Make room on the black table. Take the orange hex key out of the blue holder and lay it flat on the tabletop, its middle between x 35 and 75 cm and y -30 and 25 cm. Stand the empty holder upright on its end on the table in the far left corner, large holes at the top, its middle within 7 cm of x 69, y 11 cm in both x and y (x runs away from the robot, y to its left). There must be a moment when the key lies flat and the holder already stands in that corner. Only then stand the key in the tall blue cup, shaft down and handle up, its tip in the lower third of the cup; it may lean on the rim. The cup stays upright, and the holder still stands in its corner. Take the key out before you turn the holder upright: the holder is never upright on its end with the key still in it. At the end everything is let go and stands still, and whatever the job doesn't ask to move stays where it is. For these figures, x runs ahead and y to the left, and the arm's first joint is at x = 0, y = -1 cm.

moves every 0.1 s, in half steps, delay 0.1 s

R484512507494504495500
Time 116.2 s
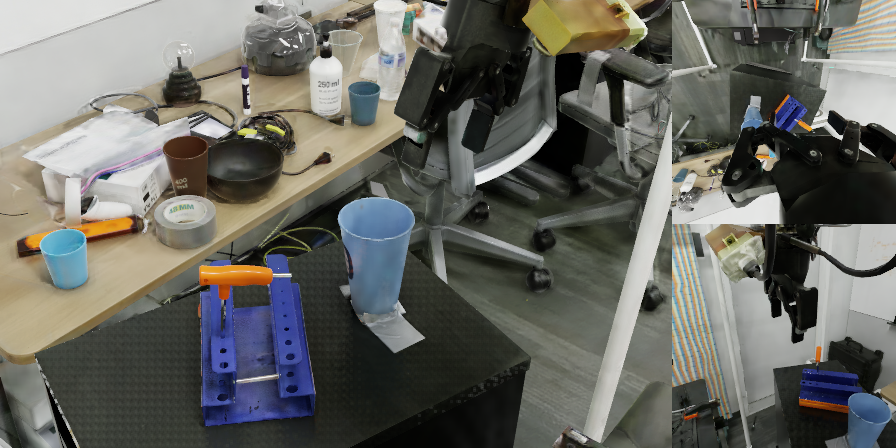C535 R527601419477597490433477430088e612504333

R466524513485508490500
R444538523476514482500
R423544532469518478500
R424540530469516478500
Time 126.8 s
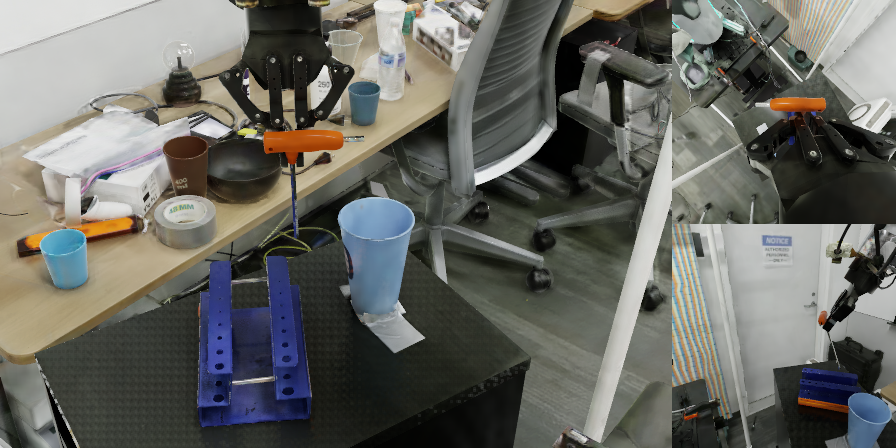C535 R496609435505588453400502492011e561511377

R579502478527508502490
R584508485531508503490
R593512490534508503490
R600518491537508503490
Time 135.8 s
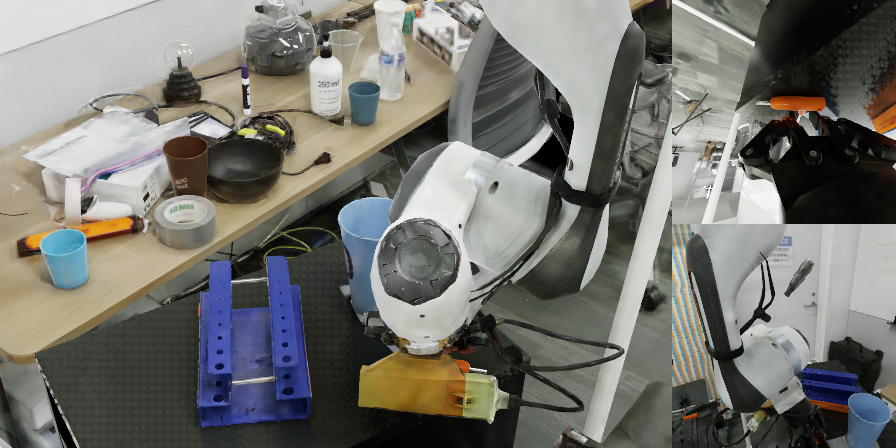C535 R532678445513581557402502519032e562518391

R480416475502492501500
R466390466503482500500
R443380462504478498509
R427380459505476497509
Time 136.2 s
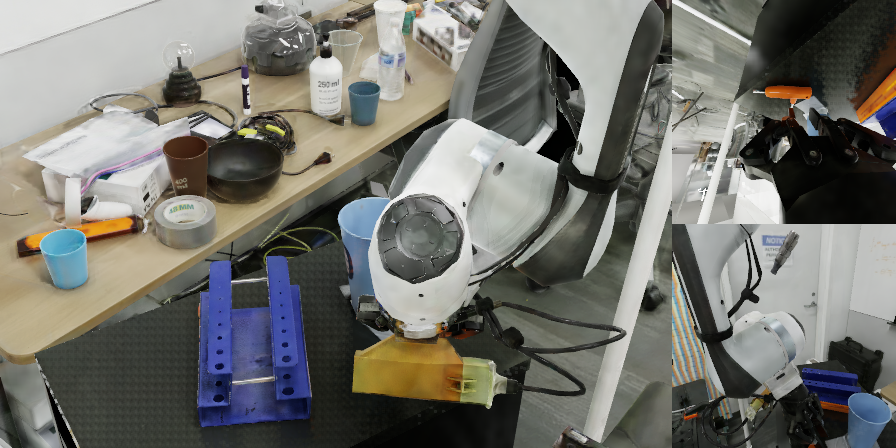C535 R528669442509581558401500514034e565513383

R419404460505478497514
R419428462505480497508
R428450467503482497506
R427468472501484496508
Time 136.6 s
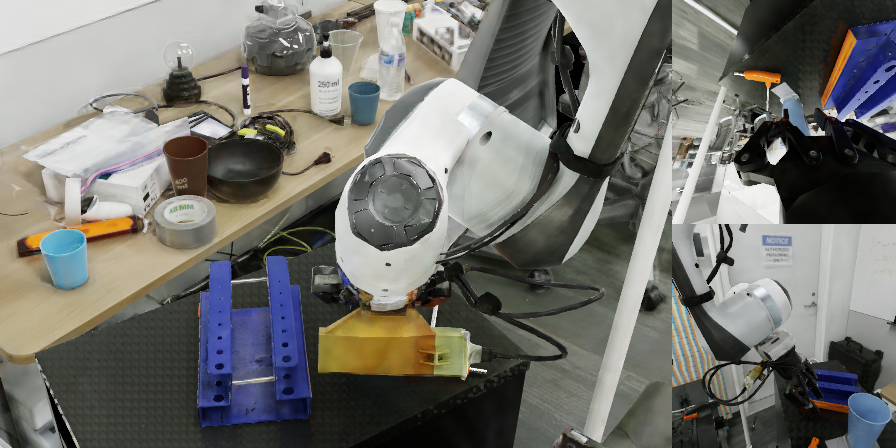C535 R515654436501579561400499503050e569506371

R424480475501484496508
R423486479501484496508
R438492489501488496500
R447492494502490494500
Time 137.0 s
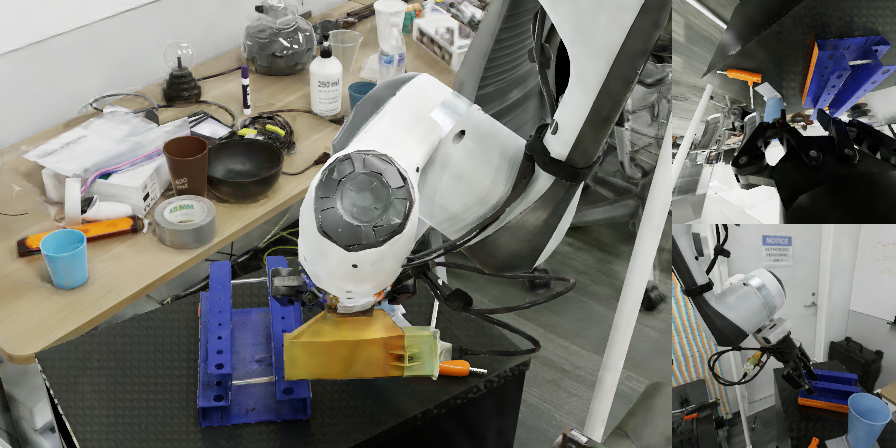C535 R504650431495579561400498495058e568505368

R453496497502492494500
R456496496502492494500
R460498497502494494500
R466500500502496494500
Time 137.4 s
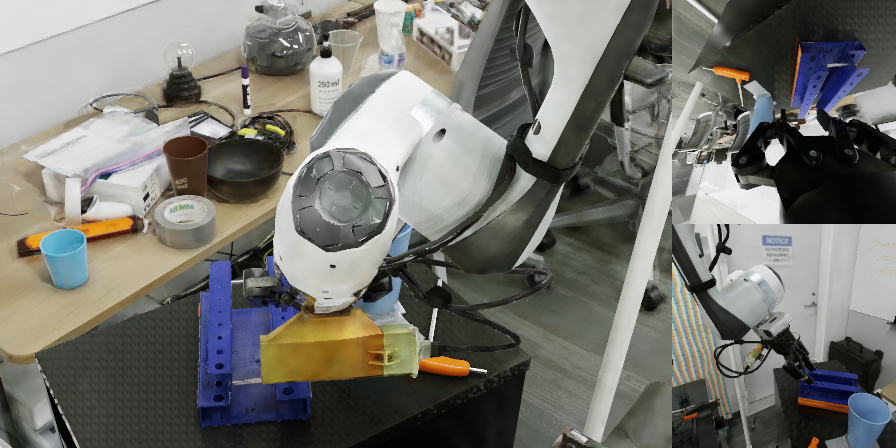C535 R497648429492578562401497490058e568505367

R471502504502496494500
R473504504501498493500
R475506505501498493500
R473506504501498493500
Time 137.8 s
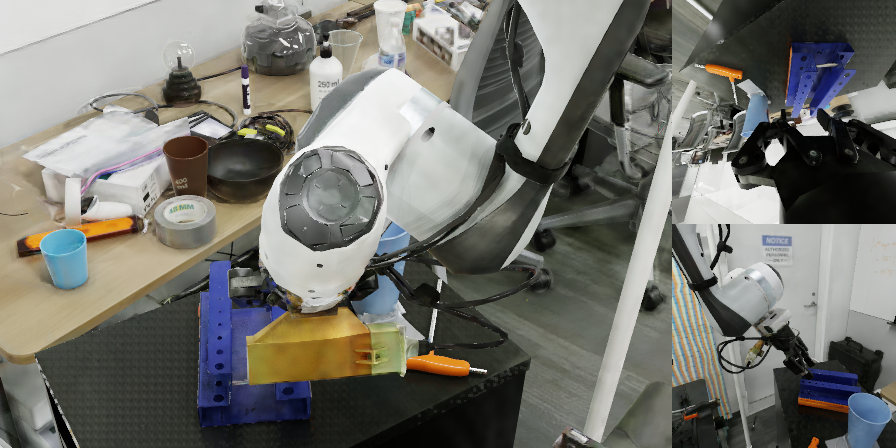C535 R494647428490578562401497488058e567505366

R476508503502498494500
R482510506502498494500
R486512507501500493500
R489512509502500491500
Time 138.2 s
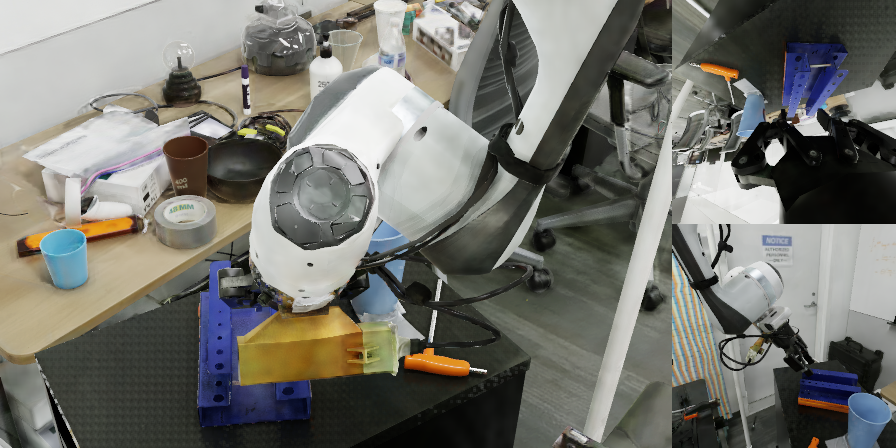C535 R492646427489578561401497486058e567505366

R491512511502500491500
R492512509501502493500
R492512509501502493500
R494512508
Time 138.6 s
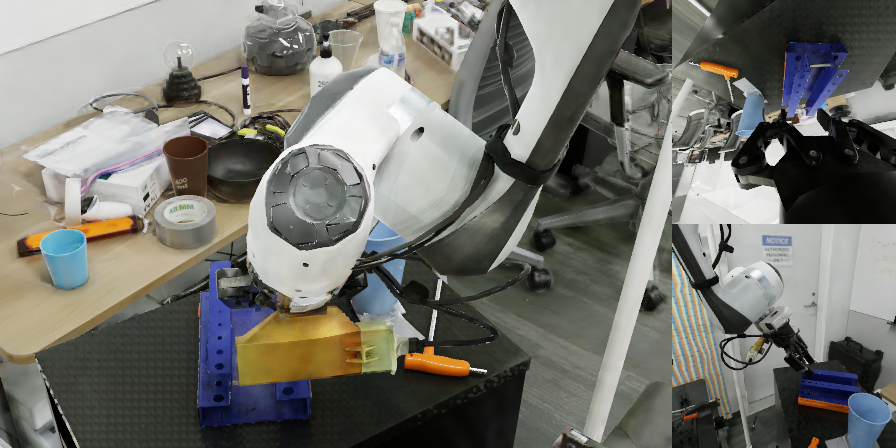C535 R491646427489578562401498486058e567505366

R495510506
R499506504
hold
R503498503
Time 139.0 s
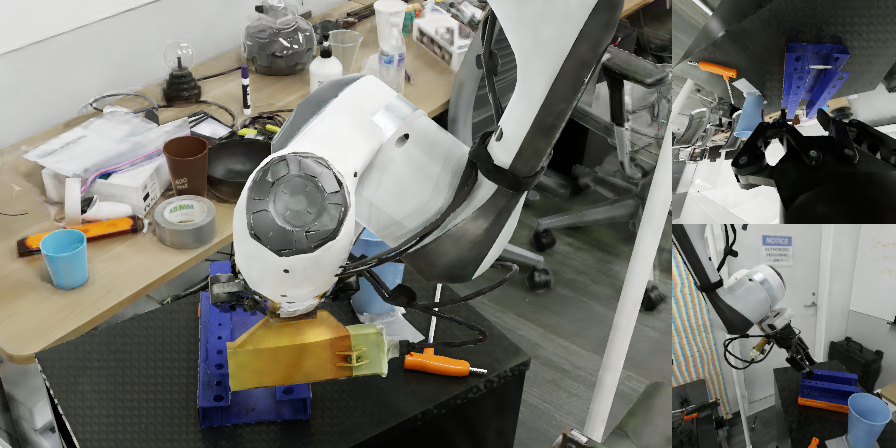C535 R490648428492578562401500487058e565507368

R503496503
R504496501
R503496500
R501496498
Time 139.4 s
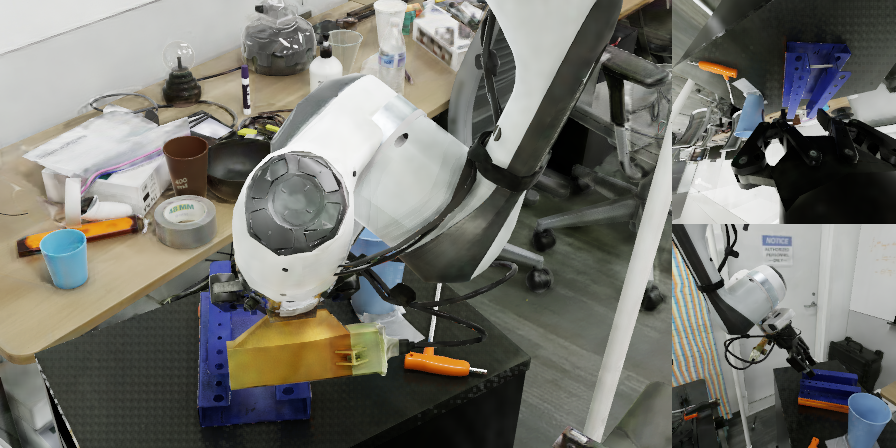C535 R490648428492578562401500487058e564507368

R501496498
R501496498
R501496498
R501496498
R501496498
R501496498
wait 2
R504500498
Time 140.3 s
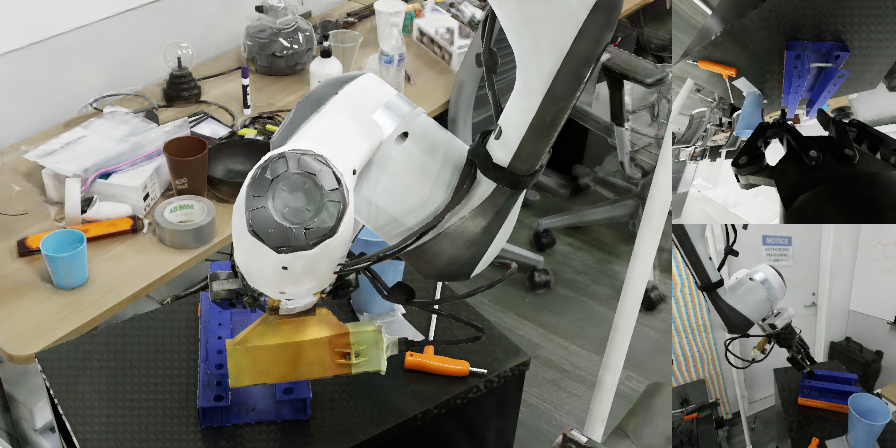C535 R490647429492578562401500487058e565507368

R504502498
R504502498
hold
hold
hold
